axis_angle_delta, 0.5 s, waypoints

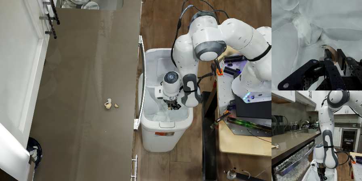R 368 47 -348, -10 0 -100, -76 64 7, 18. Camera 525 849 1403, 3 -45 -89, -100 -8 1

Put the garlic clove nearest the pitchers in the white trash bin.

position: -0.3 -0.7 -3.0; rotation: 0.00 -0.37 -0.93 4.3; gripper: 0.0
